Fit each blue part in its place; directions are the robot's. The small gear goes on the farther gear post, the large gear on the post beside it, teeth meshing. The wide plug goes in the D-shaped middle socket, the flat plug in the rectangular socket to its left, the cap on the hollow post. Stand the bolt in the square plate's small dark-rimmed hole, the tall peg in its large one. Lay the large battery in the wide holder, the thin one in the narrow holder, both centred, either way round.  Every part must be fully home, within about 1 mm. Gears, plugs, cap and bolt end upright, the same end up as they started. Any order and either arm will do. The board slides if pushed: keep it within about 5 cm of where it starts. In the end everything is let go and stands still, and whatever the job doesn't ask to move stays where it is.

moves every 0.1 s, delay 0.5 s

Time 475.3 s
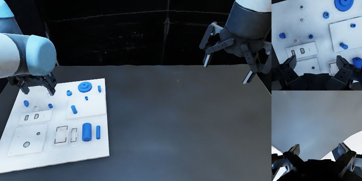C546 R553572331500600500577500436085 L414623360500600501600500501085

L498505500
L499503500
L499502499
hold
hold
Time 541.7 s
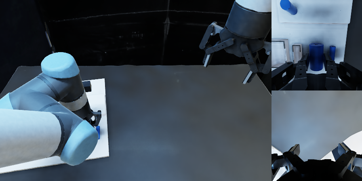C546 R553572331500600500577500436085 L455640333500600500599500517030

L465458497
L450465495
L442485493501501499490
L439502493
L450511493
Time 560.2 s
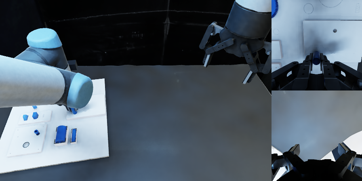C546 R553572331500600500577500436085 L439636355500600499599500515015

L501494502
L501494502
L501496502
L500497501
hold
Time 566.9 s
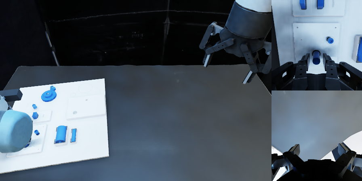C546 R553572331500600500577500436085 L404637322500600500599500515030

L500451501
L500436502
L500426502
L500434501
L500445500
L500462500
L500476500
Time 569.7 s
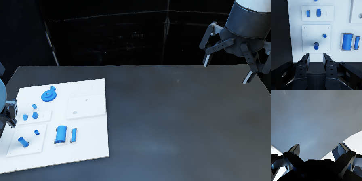C546 R553572331500600500577500436085 L404612322500600500599500515030

hold
hold
hold
hold
hold
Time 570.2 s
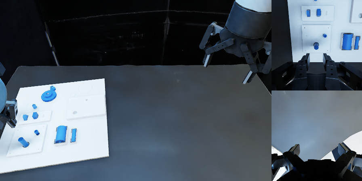C546 R553572331500600500577500436085 L404613322500600500599500515030

hold
hold
hold
hold
hold
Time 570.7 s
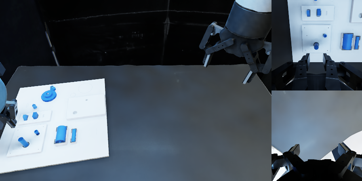C546 R553572331500600500577500436085 L404613322500600500599500515030

done
